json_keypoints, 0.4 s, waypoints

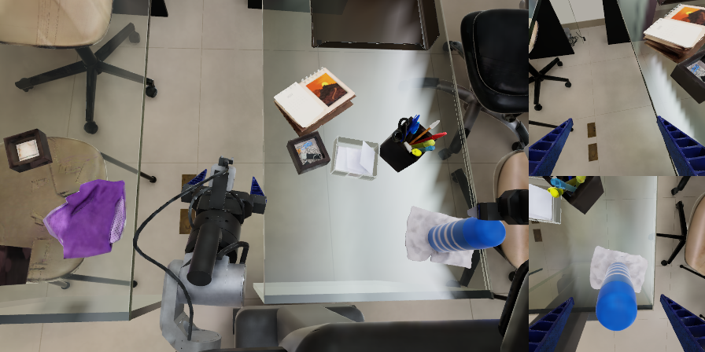R 236 -274 220, 17 0 -99, 0 -100 0, 103. L 337 223 85, 80 -12 -59, -16 -99 -1, 103. Camera 141 198 841, 25 -7 -97, -2 -100 6
{"right": {"points": [215.3, -274.0, 338.0, 235.9, -212.7, 219.6, 235.4, -336.1, 219.9]}, "left": {"points": [241.1, 237.2, 155.6, 327.6, 162.1, 84.3, 346.9, 284.0, 86.1]}}

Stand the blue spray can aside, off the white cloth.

{"right": {"points": [194.2, -274.1, 299.1, 213.3, -212.9, 180.4, 213.2, -336.3, 180.8]}}
